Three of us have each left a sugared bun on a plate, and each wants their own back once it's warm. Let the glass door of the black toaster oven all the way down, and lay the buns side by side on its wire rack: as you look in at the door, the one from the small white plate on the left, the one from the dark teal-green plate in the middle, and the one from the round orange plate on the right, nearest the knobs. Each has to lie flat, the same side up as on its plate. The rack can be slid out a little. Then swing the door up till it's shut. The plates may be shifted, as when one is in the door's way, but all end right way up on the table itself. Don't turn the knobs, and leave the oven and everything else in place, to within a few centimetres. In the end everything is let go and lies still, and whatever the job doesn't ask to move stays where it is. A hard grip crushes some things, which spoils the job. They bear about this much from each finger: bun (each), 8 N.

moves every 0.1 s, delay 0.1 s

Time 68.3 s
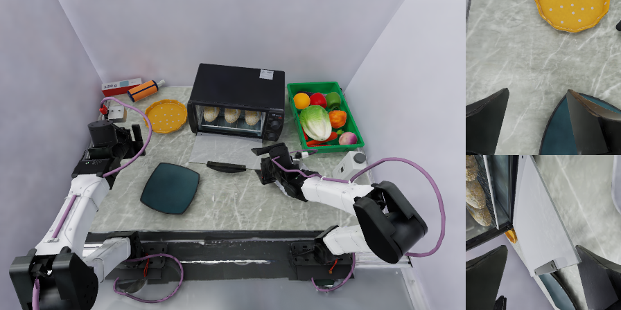C559 R527691363478560577520580444082 L417670362491554584599501510071

R502404564531503512500 L508511492493505499500
R503401574531504513500 L507511493494504499500
R501409573528503512500 L505509495495502500500
R499424564522501511500 L503506497497501500500
R499431558520501510500 L501504499
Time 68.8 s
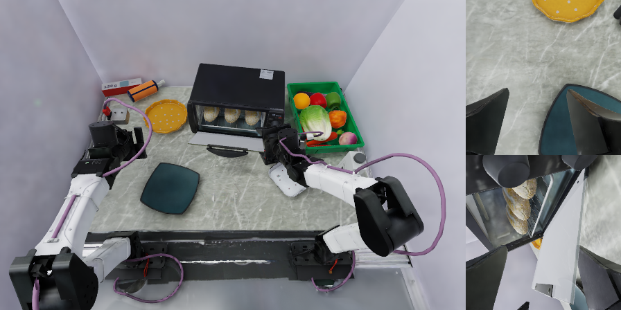C559 R529678380477548585516588454082 L419672360494558581600501507071

R500437551518501509500 L501502500
R501443545516501508500
R502449540515500507500
R502454537514500506500
R501458529513500506500
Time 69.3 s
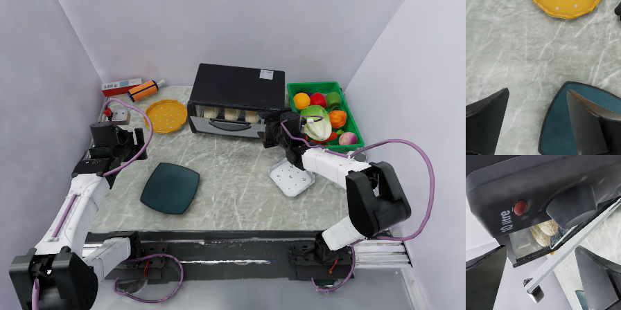C559 R529672391475543587513590459082 L419672360494559580600501506071

R501460523512501505500
R506461522512503505500
R507461522512504505500
R507461522512504505500
R507461522512504505500
R507461522511504505500
R507461522511504505500
R506463513511504505500
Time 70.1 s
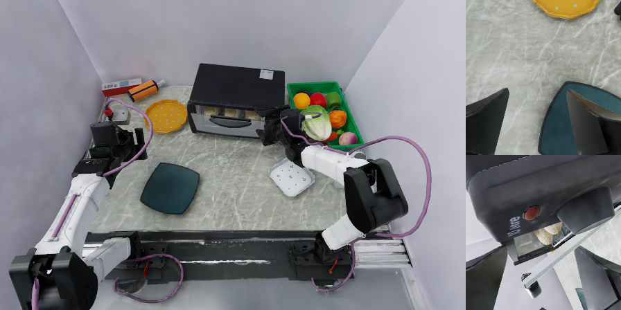C559 R527672392472543586515590460081 L419672360495559580600501506071

R506465504511505505500
R506464498511505506500
R505463493511505506500
R505459497510504505500
R502460501508503505500
